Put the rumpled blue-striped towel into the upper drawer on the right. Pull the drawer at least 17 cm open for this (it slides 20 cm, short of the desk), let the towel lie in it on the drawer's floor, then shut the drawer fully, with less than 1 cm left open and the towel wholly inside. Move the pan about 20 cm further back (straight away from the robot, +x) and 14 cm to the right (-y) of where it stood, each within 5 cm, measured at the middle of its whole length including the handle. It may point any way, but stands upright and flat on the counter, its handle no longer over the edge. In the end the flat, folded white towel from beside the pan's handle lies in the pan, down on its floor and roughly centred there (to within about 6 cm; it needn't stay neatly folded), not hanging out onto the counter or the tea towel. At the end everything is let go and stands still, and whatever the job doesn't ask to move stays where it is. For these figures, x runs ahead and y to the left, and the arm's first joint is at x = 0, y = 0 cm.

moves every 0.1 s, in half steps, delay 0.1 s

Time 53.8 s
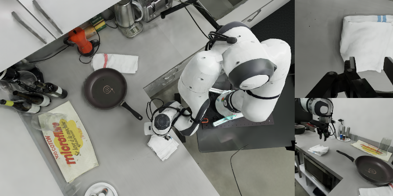C579 R522769242504599484573486433045e570617302

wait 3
R494526502
R491554505500502500500
R482584504
R476610498497504500500
R474626493496506498500
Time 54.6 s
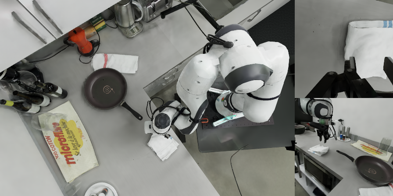C579 R522774245504599486573488432045e567619299

R473636488496506498500
R479630483496506498500
R484622480496504498500
R490606477
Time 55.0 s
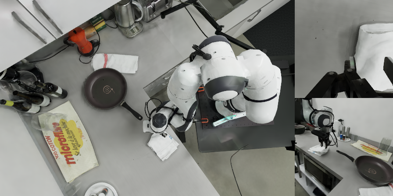C579 R519788245503599485571487431045e558629296

R494596479
R496572482
R499552486
R500538490
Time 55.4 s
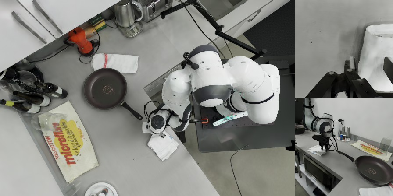C579 R518798244504599485571487431045e552638293

R501528492
R502526493499502498460
R505526493499502498460
R505526493499500498460
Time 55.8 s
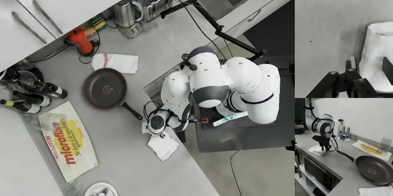C579 R518799243503599485571487431037e551640293

R503520495499500498469
R500512497497500500479
R499504498497500500489
R498498501498500501492e501496494
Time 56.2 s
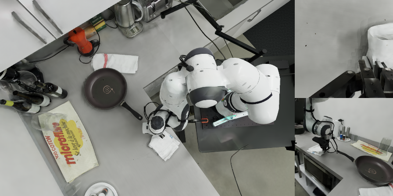C579 R518803242504599484571486431009e550643293

R498494501500500500492e503492495
R500494503500500500492
R501494502
R503494500
